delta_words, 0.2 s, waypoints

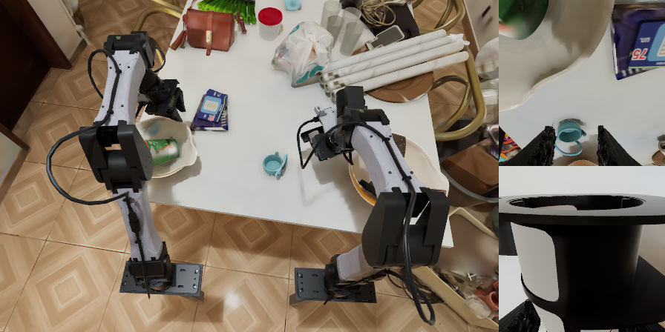R 223 725 429, -8 95 31, 95 -2 32, 50. L -187 679 514, 36 93 3, 25 -13 96, 30. Camera 858, 1 89 46, 100 -1 0

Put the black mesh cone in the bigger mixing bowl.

R up 50 near 12 tipnear 1 ccw 1 tipleft 1 close 11 L right 9 up 15 near 8 tipaway 4 cw 7 tipleft 4 close 1
